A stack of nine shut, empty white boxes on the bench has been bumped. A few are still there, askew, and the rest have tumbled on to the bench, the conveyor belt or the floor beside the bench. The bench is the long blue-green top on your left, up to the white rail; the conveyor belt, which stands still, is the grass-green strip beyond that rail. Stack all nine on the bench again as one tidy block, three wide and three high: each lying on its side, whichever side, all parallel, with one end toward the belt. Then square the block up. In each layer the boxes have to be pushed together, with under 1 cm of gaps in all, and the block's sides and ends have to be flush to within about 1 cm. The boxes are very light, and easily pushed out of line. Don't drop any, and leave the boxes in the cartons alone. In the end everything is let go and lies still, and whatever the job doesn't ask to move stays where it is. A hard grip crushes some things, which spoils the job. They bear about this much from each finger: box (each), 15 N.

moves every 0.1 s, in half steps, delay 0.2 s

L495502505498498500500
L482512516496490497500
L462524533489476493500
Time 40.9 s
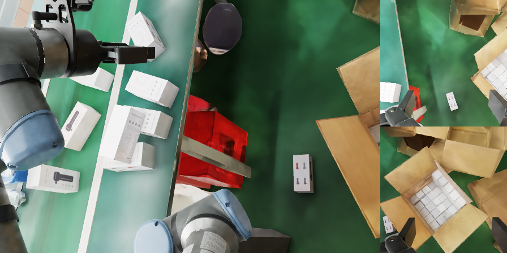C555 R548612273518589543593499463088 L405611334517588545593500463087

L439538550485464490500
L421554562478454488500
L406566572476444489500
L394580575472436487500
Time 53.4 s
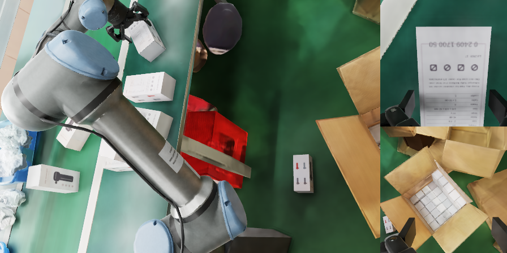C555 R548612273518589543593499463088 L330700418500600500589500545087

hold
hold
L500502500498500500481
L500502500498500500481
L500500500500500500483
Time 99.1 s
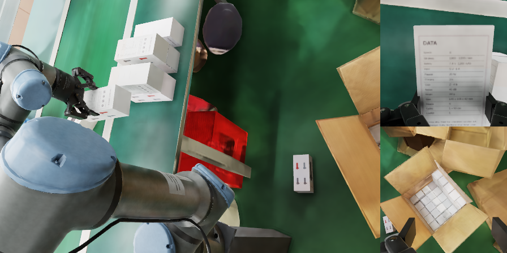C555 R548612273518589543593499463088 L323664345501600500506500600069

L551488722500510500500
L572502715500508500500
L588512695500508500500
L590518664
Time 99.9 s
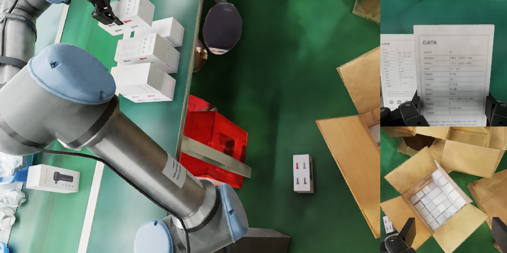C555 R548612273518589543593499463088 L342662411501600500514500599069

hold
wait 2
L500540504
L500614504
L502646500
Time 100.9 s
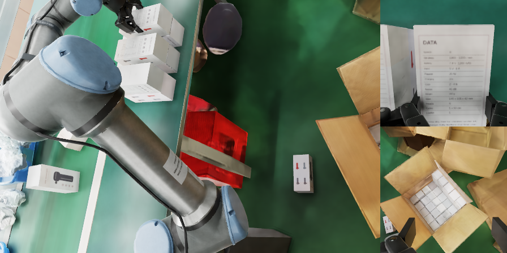C555 R548612273518589543593499463088 L345682415501600500515500599069

hold
L500500500500502500519
L500500500500502500519
L500500500500502500517
hold
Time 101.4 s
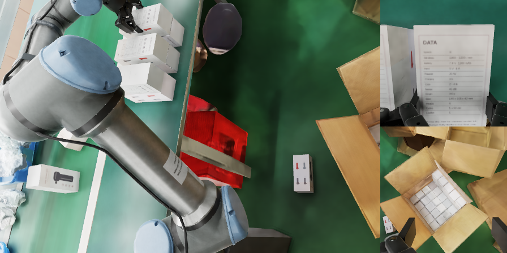C555 R548612273518589543593499463088 L345682415501600500515500599077

hold
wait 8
L500474500
L500450500
L489416491498506500500
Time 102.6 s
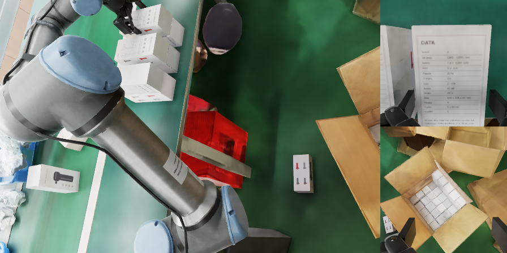C555 R548612273518589543593499463088 L345682415501600500516500599087

L476404483496512498500
L454400467492524497500
L441404459487530495500
L458440471492522497500
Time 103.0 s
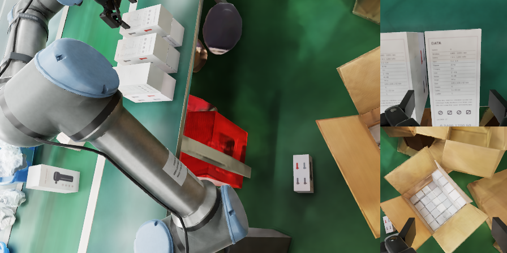C555 R548612273518589543593499463088 L343668413502600497521502598087

L480472488496508498500
hold
hold
hold
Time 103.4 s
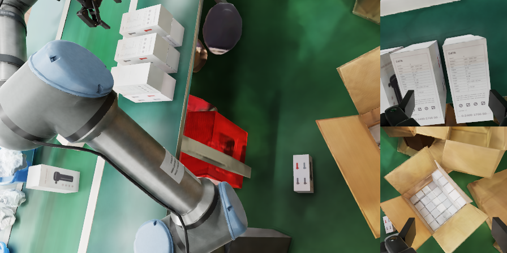C555 R548612273518589543593499463088 L337659408503600492532506594087

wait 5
L498502498500502502500
L495504489500506502500
L491508475496514502500
L487508461495524505500
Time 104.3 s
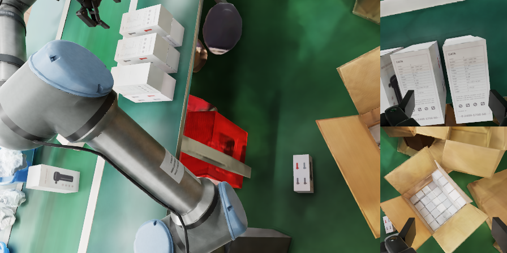C555 R548612273518589543593499463088 L337659408503600492533507594087

L482512448491532505500
L478514436491538505500
L475516426487542506500
L474518419485546506500
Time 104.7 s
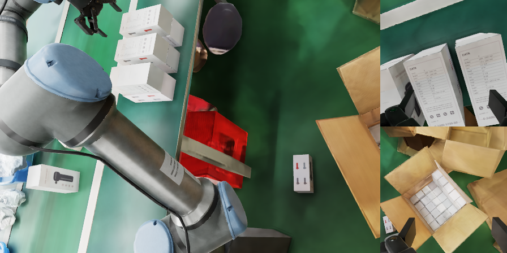C555 R548612273518589543593499463088 L334661401499599488547511588087

L475518410482550504500
L474520404480554502500
L476518398478558503500
L475520394476558501500
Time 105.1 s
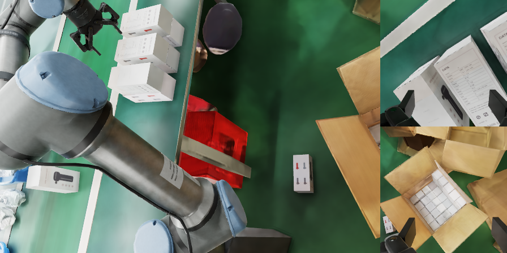C555 R548612273518589543593499463088 L330664388492598481567520572087

L479518392474558499500
L481518393471556497500
L483516393471556495500
L484514397471554493500
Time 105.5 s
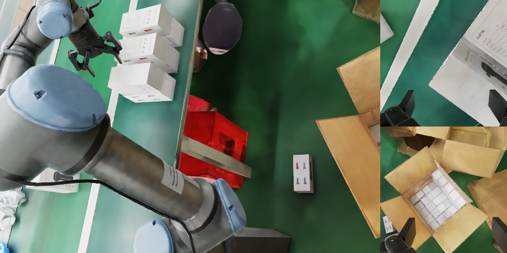C555 R548612273518589543593499463088 L325668369483594471588528539087

L488514401471552493500
L491512406471546493500
L494510414473542491500
L495508424475536491500
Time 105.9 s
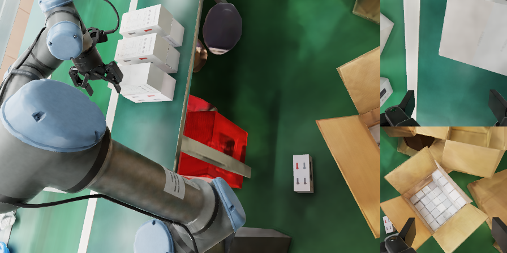C555 R548612273518589543593499463088 L322672348473588460596528496087

L496508434479532492500
L498506446483526494500
L499504460487520495500
L499502476492512497500
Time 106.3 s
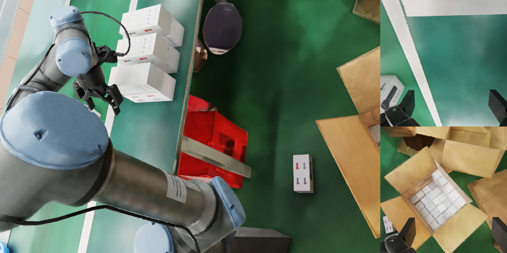C555 R548612273518589543593499463088 L321673336468583454594521473087

L501500488496504498500
L500500496
hold
hold
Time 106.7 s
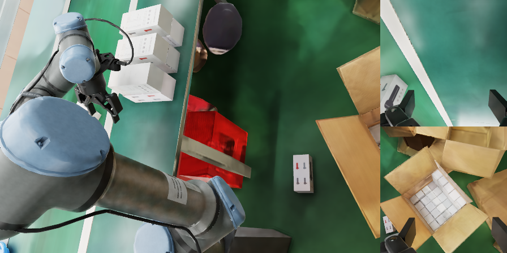C555 R548612273518589543593499463088 L321674330466581452592517463087

hold
L475500513498504500500
L411508549492512497500
L325524585483520494500
L260548599477526491500
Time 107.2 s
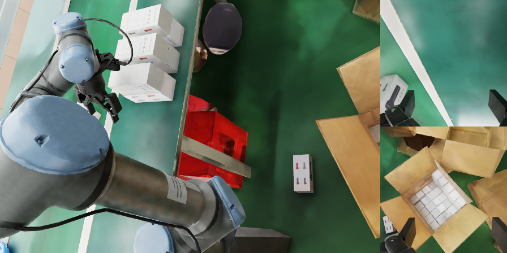C555 R548612273518589543593499463088 L320674331466581452591517463087

L238568582475526489500
L267576554476524489500
L340560527483516490500
L429532509491508495500
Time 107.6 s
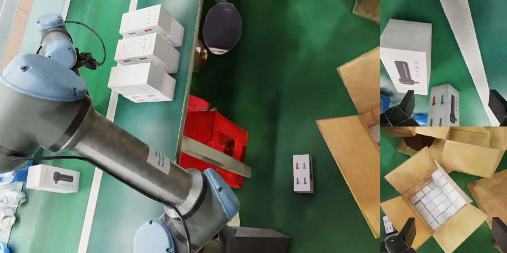C555 R548612273518589543593499463088 L276683348462576447585505447087

L482508500
hold
hold
hold
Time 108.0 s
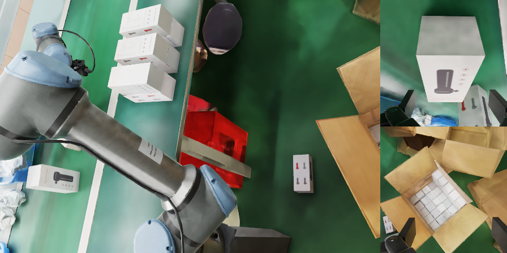C555 R548612273518589543593499463088 L262689350462574445582499443087

L486524486
L461564458502504500500
L453580443
L471552461
L493518489
hold
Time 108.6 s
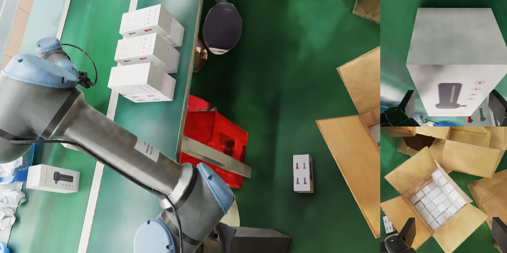C555 R548612273518589543593499463088 L256698343461575446581500441087

hold
hold
hold
L500500500500500500486
L500500500500500500486
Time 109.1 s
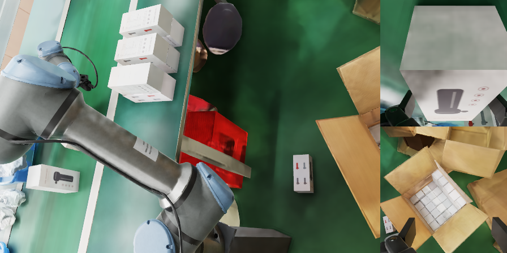C555 R548612273518589543593499463088 L255700343461575446581500441087

L500500500500500500487
hold
hold
hold
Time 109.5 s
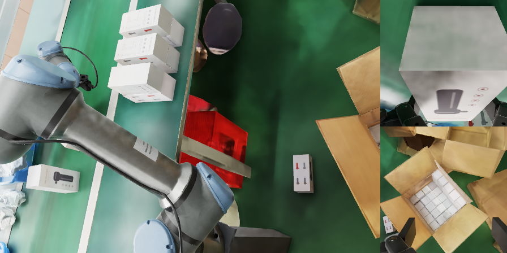C555 R548612273518589543593499463088 L255700343461575446581500441074

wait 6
L502474502
L502448502498502500500
L518420512498514500500
L531410520500524500500
L528440517500520500500
L511474505500508500500
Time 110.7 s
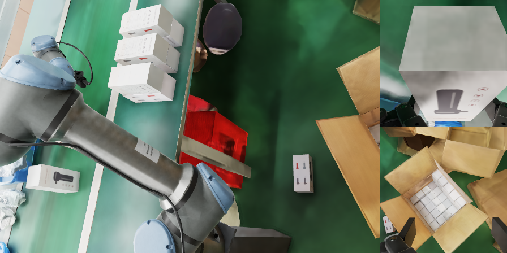C555 R548612273518589543593499463088 L257690344459574447578499437074

hold
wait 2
L539468544502518500500
L637398631504556498500
L735336695504590498500
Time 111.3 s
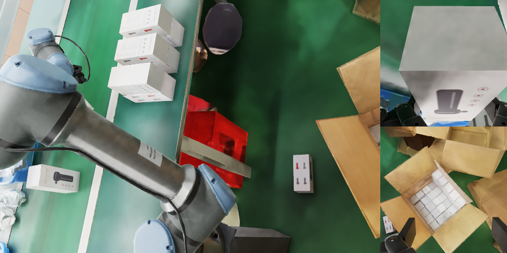C555 R548612273518589543593499463088 L260684346455574451573499432074

L677378636502566498500
L626418580500544500500
L548470527500516500500
L539476522500512500500
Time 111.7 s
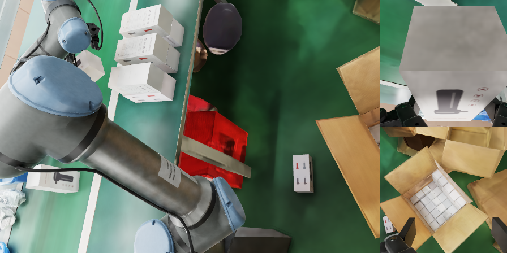C555 R548612273518589543593499463088 L291663372440576474539499408074

hold
hold
hold
hold
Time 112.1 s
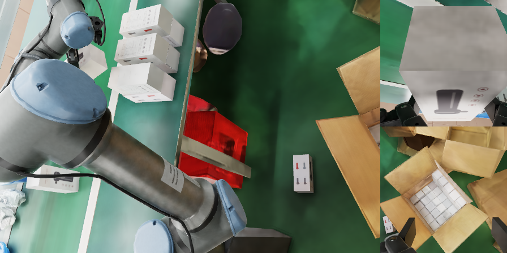C555 R548612273518589543593499463088 L296659375439576477534499406074

L552500528502518500500
L669500578500556502500
L781498607500592504500
L710498571500568502500
L643496535500546502500
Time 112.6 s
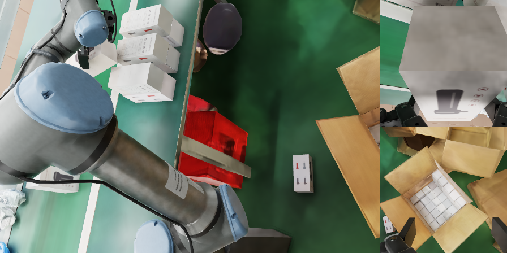C555 R548612273518589543593499463088 L314660383435575491513500401074

L554498512500516502500
L543498507500512502500
hold
hold
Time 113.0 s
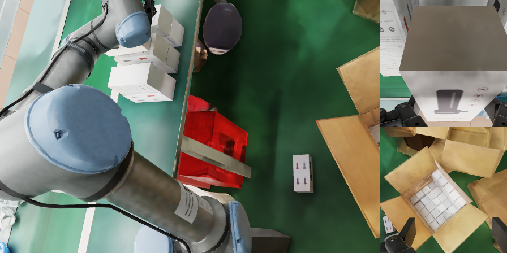C555 R548612273518589543593499463088 L340659391434574510485500401074

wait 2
L500510500
L500528500
L500538500
L500526500
L500510500
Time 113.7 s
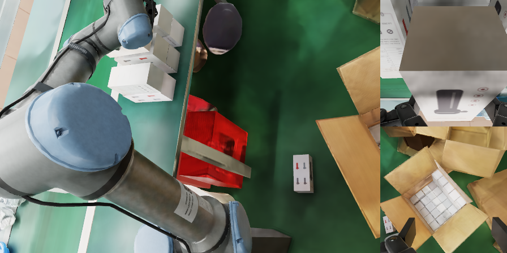C555 R548612273518589543593499463088 L340661391434574510485500401074

hold
hold
hold
L500502500500500500514
L500502500500500500514
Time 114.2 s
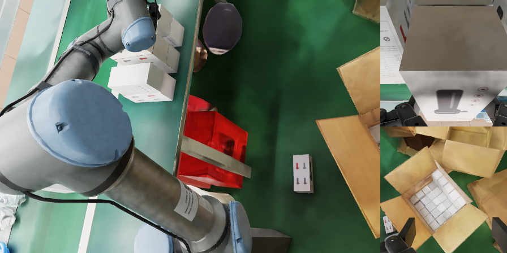C555 R548612273518589543593499463088 L340664390434574510485500401074

L500500500500500500513
hold
hold
hold
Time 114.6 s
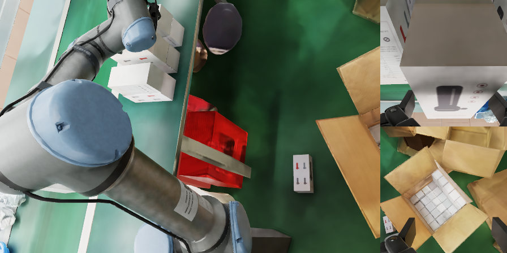C555 R548612273518589543593499463088 L340664390434574510485500401087

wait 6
L500478500
L500454500
L500422502
L498406502
L500434500
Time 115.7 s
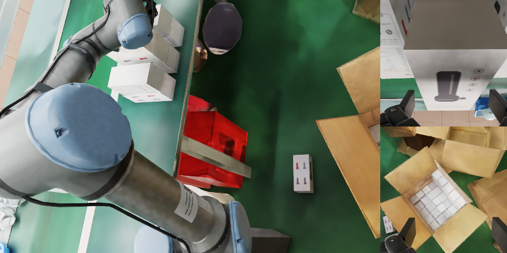C555 R548612273518589543593499463088 L340659390434574510485500401087

L500472500
hold
hold
hold
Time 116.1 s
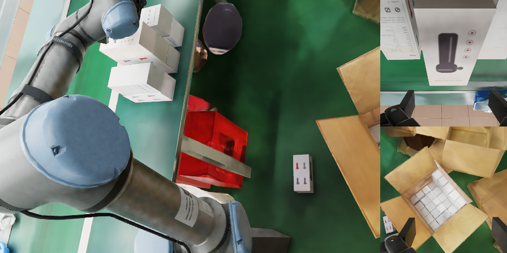C555 R548612273518589543593499463088 L340649391434574510485500401087

L494504497502498500500
L475512489510488499500
L449526474524474495500
L424538457537460493500
L404546439547448492500
L392552424556440493500
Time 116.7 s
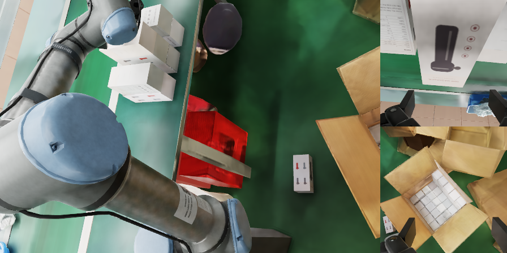C555 R548612273518589543593499463088 L334652388434574510496510401087

L388552409562434495500
L391552394566432496500
L397548383568430496500
L407544378568432496500
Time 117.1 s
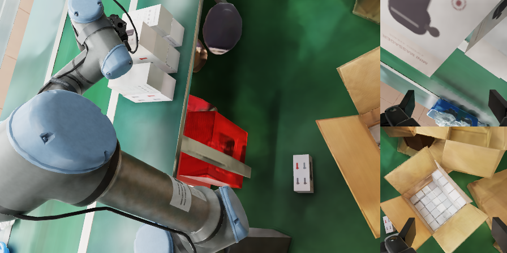C555 R548612273518589543593499463088 L314662373433573511533543416087

L423536376566434498500
L437528381561440501500
L453520391555448502500
L467514407545456503500
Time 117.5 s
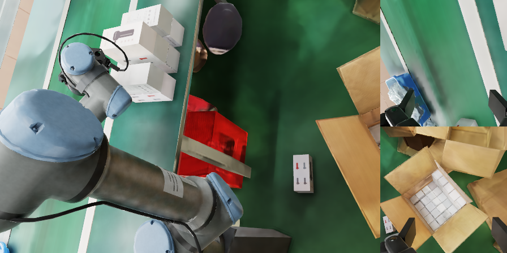C555 R548612273518589543593499463088 L298670351429569512561569463087

L478510430534468502500
L489506457522480501500
L496502480510492501500
L500500496
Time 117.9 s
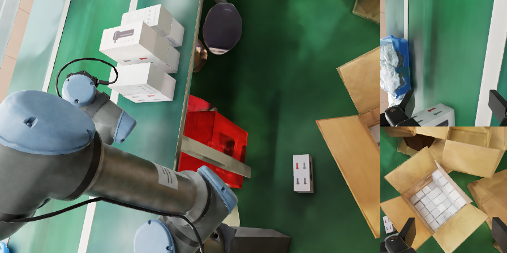C555 R548612273518589543593499463088 L292672335425565511565576499087

L500498498
hold
hold
hold
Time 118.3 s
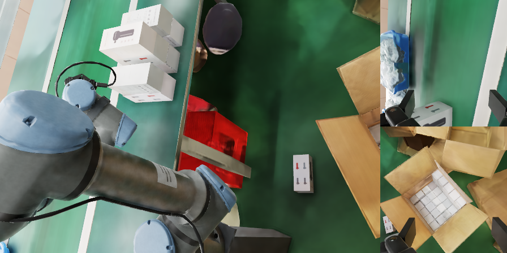C555 R548612273518589543593499463088 L291672334425565511565576503087

hold
L498502498502498500500
L487506493510492501500
L472514485520482502500
L459522477531472502500
L448526468539464503500
